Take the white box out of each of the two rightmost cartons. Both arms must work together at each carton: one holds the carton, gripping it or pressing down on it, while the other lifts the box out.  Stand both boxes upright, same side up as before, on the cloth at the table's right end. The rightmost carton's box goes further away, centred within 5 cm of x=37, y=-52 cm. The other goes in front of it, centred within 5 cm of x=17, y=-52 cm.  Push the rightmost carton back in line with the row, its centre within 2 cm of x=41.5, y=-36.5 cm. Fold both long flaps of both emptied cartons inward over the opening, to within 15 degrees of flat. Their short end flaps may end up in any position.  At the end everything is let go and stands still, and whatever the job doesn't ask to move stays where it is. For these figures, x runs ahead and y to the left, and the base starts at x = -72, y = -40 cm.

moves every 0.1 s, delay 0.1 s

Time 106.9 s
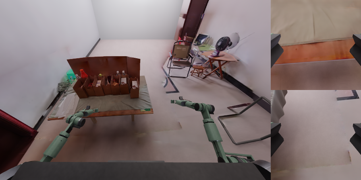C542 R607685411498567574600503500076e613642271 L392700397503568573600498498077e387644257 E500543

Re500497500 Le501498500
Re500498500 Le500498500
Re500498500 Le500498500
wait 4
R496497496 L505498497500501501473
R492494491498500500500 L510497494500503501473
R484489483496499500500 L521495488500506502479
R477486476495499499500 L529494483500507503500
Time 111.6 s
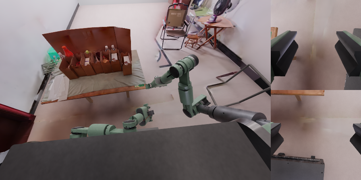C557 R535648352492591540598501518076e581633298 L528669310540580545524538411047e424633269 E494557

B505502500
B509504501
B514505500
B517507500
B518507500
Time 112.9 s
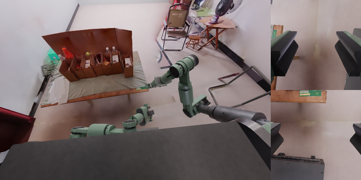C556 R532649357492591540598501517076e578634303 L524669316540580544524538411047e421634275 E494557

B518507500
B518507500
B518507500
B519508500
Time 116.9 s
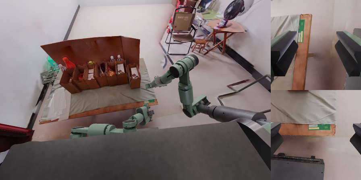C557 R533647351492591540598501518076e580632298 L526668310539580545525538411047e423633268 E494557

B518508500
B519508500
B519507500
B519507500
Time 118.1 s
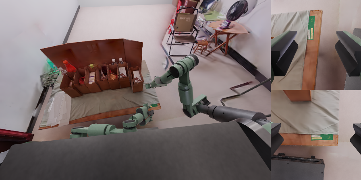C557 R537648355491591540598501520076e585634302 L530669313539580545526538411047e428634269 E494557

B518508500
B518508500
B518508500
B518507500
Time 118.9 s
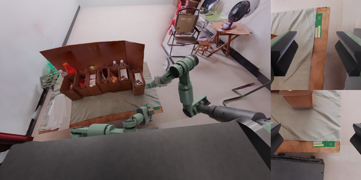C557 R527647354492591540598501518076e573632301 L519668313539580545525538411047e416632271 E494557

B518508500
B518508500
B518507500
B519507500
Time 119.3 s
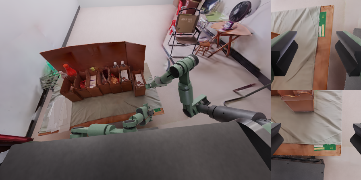C557 R538647353492591540598501518076e584632300 L531667312539580545525538411047e427632270 E494557

B519507500
B519508500
B519508499
B518508499
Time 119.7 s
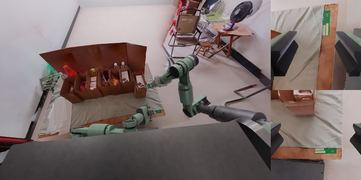C557 R533645353492591540598501518076e580630300 L526666312539580545525538411047e423630270 E494557

B518508500
B518507500
B518507500
B518507500
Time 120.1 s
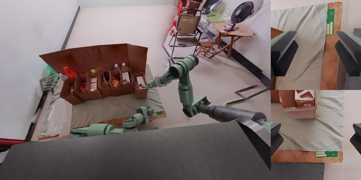C557 R536647352492591540598501517076e582632298 L528667311540580544524538411047e425632270 E494557

B518508500
B519508500
B519508500
B519507500
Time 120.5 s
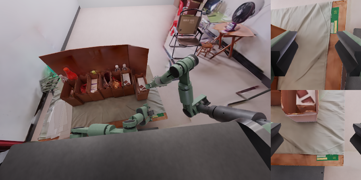C557 R535647352492591540598501517076e581632299 L527667311540580545524538411047e424632270 E494557

B518507500
B518507500
B518508500
B518508500
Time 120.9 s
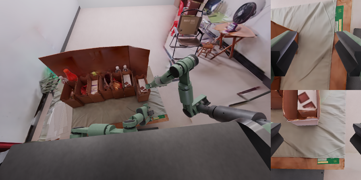C557 R536648353492591540598501518076e582633300 L529668312539580545525538411047e425633270 E494557

B519508500
B519508500
B519507500
B519507500
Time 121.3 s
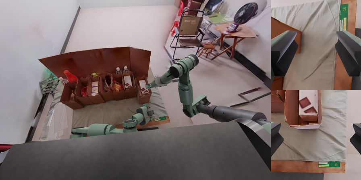C557 R535647355492591540598501518076e581632301 L527668314539580545525538411047e424632271 E494557

B518507500
B518508500
B518508499
B518508500
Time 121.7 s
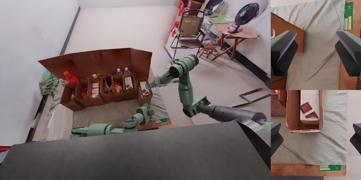C558 R533645351492591540598501519076e580631298 L526666309539580545525538411047e423631266 E494557

B519508500
B519507500
B519507500
B519507499
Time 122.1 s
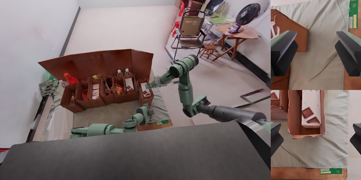C557 R533648353491591540598501520076e581633301 L527669312538580546527538411047e424633267 E494557

B518508499
B518508500
B518508500
B518508500
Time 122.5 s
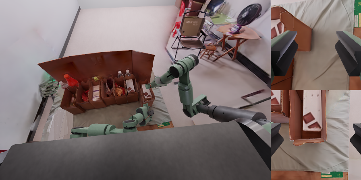C558 R534648351492591540598501518076e581633297 L527669310539580545525538411047e423633267 E494557

B519507500
B519507500
B519507500
B518508500
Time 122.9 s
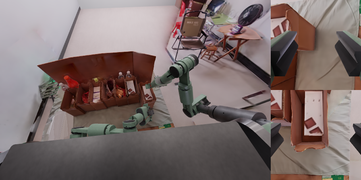C557 R534646352492591540598501518076e581631298 L527667310539580545525538411047e424631268 E494557

B518508500
B518508500
B518507500
B518507500
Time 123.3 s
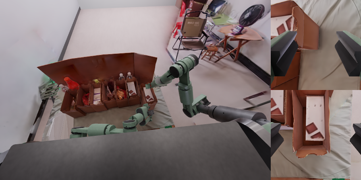C556 R535646355492591540598501518076e581631301 L527667313539580545525538411047e424632271 E494557

B519507500
B519508500
B514506500
B509504500
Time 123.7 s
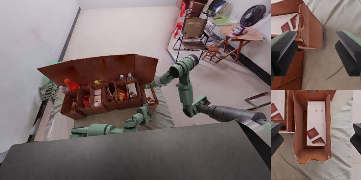C558 R533647352492591540598501518076e580632298 L526667311539580545525538411047e423632268 E494557

B505503500
hold
hold
hold
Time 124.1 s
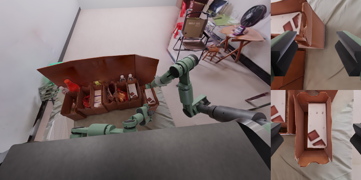C557 R534646351492591540598501519076e581631298 L527667309539580545525538411047e424632266 E494557

hold
R499506501497500500460 L501504505501500498500
R497512502494500499460 L503509509501500495500
R495523505490500498463 L504518517500500491500e472501517
R494532508486499498482 L505525524500500488500e464500521
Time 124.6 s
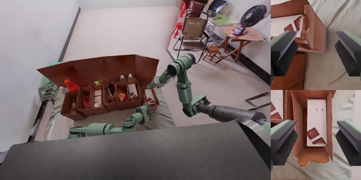C557 R534651351494594534598500518038e581631298 L529670312544577546528537411047e420632268 E494557

R493537509484499497500e498492514 L506524523501500492500
R493540509483500497500e496489518 L509522518500500496500
R494539509483500497500 L513519514
R493539508484500497500 L514519513e508491516
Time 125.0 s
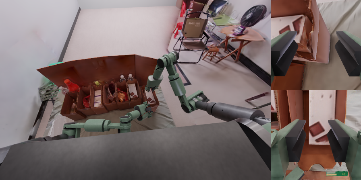C557 R531670355498600506598501519027e579628303 L532682322551573546532534411047e413632273 E494557

R496536505492500498500 L512516510501500500476e508491518
R498533502 L509511509502500500476
R497524499 L505506503507500502483
R494516498 L503502498512500504500
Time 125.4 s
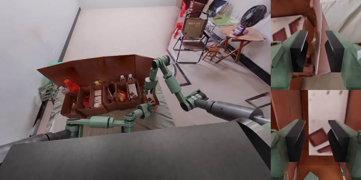C557 R529684356500600499598501519027e577627305 L536687326551570550532539414019e416630276 E494557

R486508497e497497503 L502502495514500506500e512498496
R479502495e493495505 L502502495516500506500e514497497
R481499497 L503501496518501506488
R485499497 L502502495517501506488
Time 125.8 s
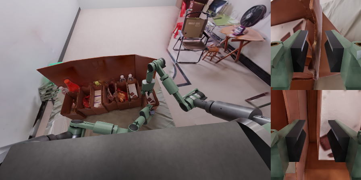C557 R522686355500600499598501519027e576626305 L537688324545561566527561425019e422630273 E494557

R497502499500500500540 L502502495516501506491
R509504502500500500540 L502502495516500506500
R515506503500500500536e517503504 L502502496512500504500
R518508504500500500517e520503504 L501501497508500503500
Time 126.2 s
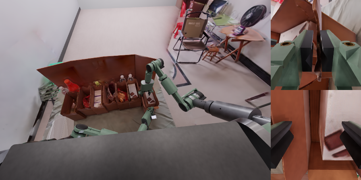C557 R523687355500600499598501519062e575626304 L537689323541549577522576439008e428630268 E494557

R520509505500500500507 L500500499504500502491
R519509505 L501498500501500501491
R519509504
R520509504
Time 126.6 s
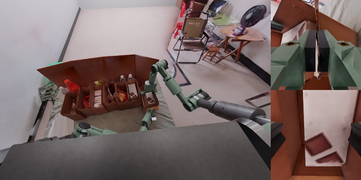C557 R532692357499600499598501519073e584628305 L537690322539547579520579443002e431628270 E494557

R517507504
R514506503
R508503502
R502500501
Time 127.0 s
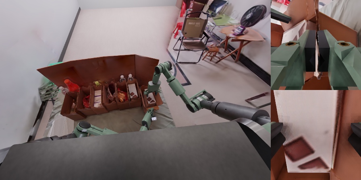C557 R538694358500600499598501519073e588629304 L537690322539547579520579443002e431628270 E494557

R498499500
R496500499
R497500499
hold
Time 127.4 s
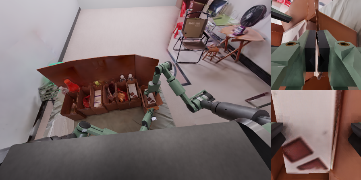C557 R537695358499600499598501519073e588630304 L537690322539547579520579443002e431628270 E494557

hold
hold
R500501500
R500502500
R500502500
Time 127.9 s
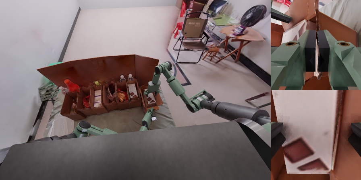C557 R537695358499600499598501519073e588630304 L537690322539547579521579443002e431628270 E494557

R500502500
R500502500
R500502500
R500502500
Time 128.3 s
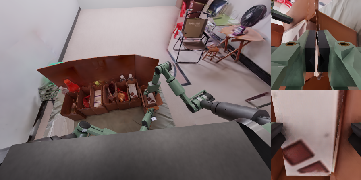C557 R537696358499600499598501519073e588630304 L537690322539547579521579443002e431628270 E494557

R500503500
R500502500
R500502500
R500503500
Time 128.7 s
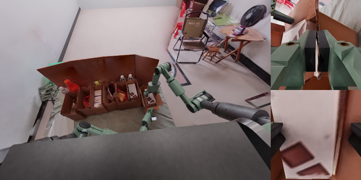C557 R537697358499600499598501519073e588630304 L537690322539547579521579443002e431628270 E494557

R500500500
R500500500
hold
R500499500
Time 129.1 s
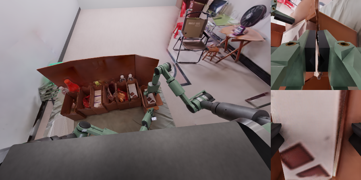C557 R537697358499600499598501519074e587630304 L537690322539547579521579443002e431628270 E494557

R500498500
hold
R497497501
R494496501
R492496501
R492496502
R496497501
hold
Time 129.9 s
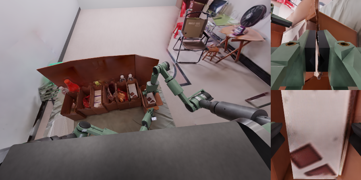C557 R534696359499600499598501519074e585629305 L537690322539547579521579443002e431628270 E494557

R500502500
R500504500
R500504500
R499504500
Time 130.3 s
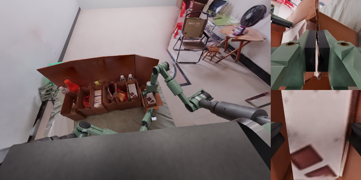C557 R534697359499600499598501519074e585629305 L537690322539547579521579443002e431628270 E494557

hold
hold
R498499500501501498500
R497499500501501497500
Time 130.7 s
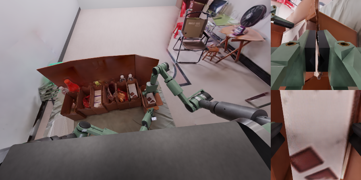C557 R534698359501600500598499518074e584629305 L537690322539547579521579443002e431628270 E494557

R495499499501500496500
R494499499501500495500
R494499499501500496500
R496499499501500496500
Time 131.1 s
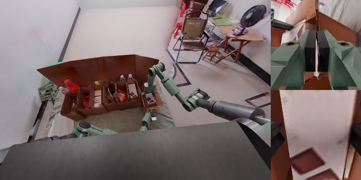C557 R532698359507600501598493518074e580628305 L537690322539547579521579443002e431628270 E494557

R497502499500500498495
R498505500500500500495
R500503500500500500493e504499503
R500501500500500500487e504498504
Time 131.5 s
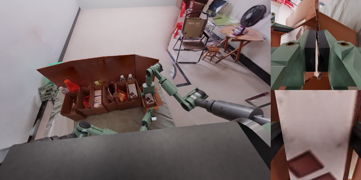C557 R530699358509600502598491518069e579627306 L537690322539547579521579443002e431628270 E494557

R500500500500500500487
R500499500500500500487
R500499500500500500487
R500500500500500500493
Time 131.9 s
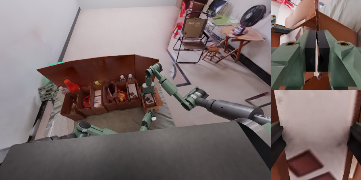C557 R530699358509600502598491518063e579627306 L537690322539547579521579443002e431628270 E494557

R499500500500500500493
R499500500500500500493
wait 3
R500494498500499502490
R501488497499499504490
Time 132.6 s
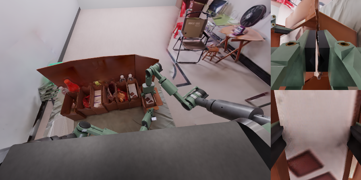C557 R530698358508600502598492519063e580627306 L537690322539547579520580443002e431628270 E494557

R501482493498499506490
R501477492499498507490
R502471495499498505490
R501466498
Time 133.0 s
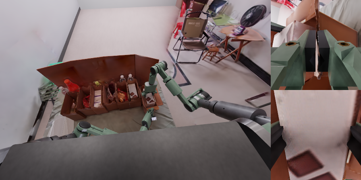C557 R531689354500600499598500521063e583627306 L537690322539547579520580443002e431628270 E494557

R500455500
R500445501
R499442501
R499442501
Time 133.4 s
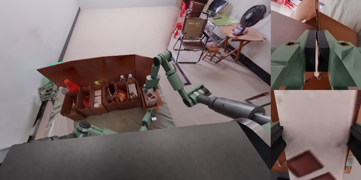C557 R531667355500600499598501521063e581623313 L537690322539547579520580443002e431628270 E494557

R499450501
R499459501
R500473500
R500482501
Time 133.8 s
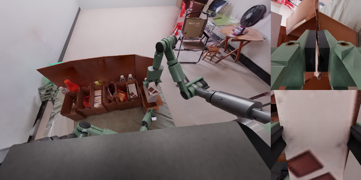C557 R531650355499600500598501521063e577616320 L537690322539547579520580443002e431628270 E494557

R500491501
R499497500
hold
hold
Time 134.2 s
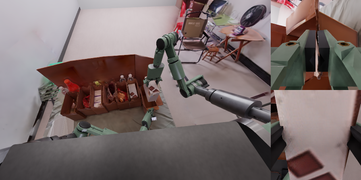C557 R531648355500600499598501521063e577615322 L537690322539547579520580443002e431628270 E494557

R506499502
R511499504
R522500509
R530500512
R542499515
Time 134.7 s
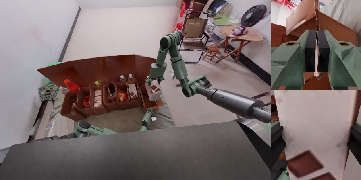C557 R539648358499600499598501522063e583615323 L537690322539547579520580443002e431628270 E494557

R550499518
R549500518
R546500517
R536505513
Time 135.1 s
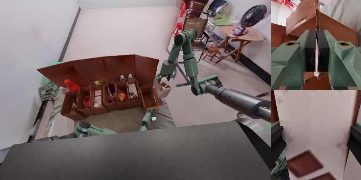C557 R560648366499600499598501522063e597616325 L537690322539547579520580443002e431628270 E494557

R528510510
R519519506
R512525504
R506536501
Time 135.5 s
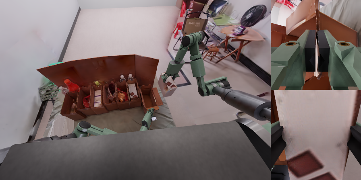C557 R568655369499600499598501521063e606618322 L537690322539547579520580443002e431628270 E494557

R502545499
R501554498
R500559499
R500554499
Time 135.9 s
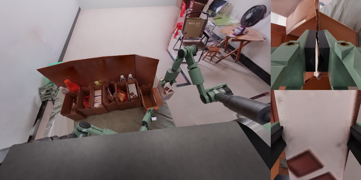C557 R569678369499600499598501521063e609625313 L537690322539547579520580443002e431628270 E494557

R501549498
R500537499
R500527499
R500519500
